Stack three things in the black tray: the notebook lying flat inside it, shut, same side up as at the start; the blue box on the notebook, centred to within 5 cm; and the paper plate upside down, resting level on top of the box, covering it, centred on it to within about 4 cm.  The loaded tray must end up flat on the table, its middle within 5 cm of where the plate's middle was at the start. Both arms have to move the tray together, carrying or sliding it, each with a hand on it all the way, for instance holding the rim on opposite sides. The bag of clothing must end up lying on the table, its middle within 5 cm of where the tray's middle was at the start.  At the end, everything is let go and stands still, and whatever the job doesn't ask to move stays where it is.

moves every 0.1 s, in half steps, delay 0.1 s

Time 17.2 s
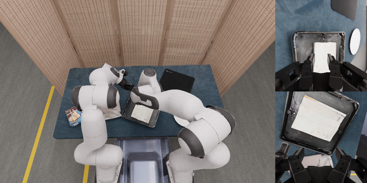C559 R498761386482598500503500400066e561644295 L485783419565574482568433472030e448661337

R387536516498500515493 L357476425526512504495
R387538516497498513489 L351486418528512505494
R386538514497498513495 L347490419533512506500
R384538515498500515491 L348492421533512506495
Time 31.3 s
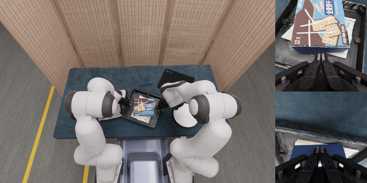C559 R537800387444582503492498400002e581653322 L482798391557582495493499400001e449653326

R510502516 L488512518
R506502515 L494508516
R502502514 L501504512
R498502509 L502502508
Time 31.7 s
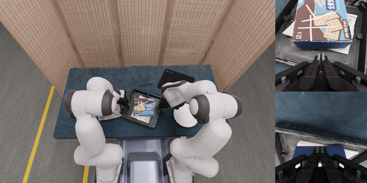C559 R538800389444583503493499400002e582653322 L480800393557582496493500400001e448654327

R495504505 L502500501
R496506501
R496506501 L501498498
R498504500 L501498498
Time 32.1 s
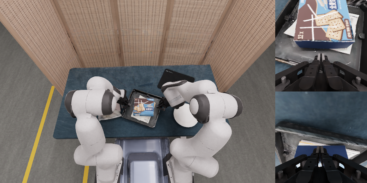C559 R538800389443582503493499400002e582654323 L480800394557582496493500400001e448654328

L501498498
L501498498
L501498498
L501498498
